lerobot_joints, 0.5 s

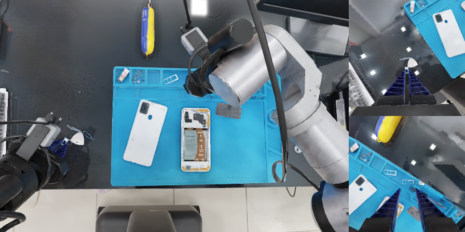R joints -56 -32 44 -75 -51 79 -81, 463 -124 40, 20 13 -97, 57 -82 1, 42. L joints -6 63 -36 -129 30 55 62, 298 204 30, 42 -26 -87, -52 -86 0, 12. Camera 301 11 693, 10 -11 -99, 1 -99 11
{"right_j1.pos": -56.5, "right_j2.pos": -31.7, "right_j3.pos": 44.0, "right_j4.pos": -75.1, "right_j5.pos": -50.9, "right_j6.pos": 79.4, "right_j7.pos": -81.4, "right_grip.pos": 40, "left_j1.pos": -5.6, "left_j2.pos": 63.2, "left_j3.pos": -35.8, "left_j4.pos": -128.8, "left_j5.pos": 30.0, "left_j6.pos": 55.2, "left_j7.pos": 62.2, "left_grip.pos": 11}

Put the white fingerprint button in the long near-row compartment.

{"right_j1.pos": -50.9, "right_j2.pos": -39.1, "right_j3.pos": 42.1, "right_j4.pos": -85.3, "right_j5.pos": -52.8, "right_j6.pos": 80.7, "right_j7.pos": -81.0, "right_grip.pos": 25, "left_j1.pos": -13.1, "left_j2.pos": 58.0, "left_j3.pos": -37.3, "left_j4.pos": -129.1, "left_j5.pos": 31.0, "left_j6.pos": 63.7, "left_j7.pos": 61.3, "left_grip.pos": 6}
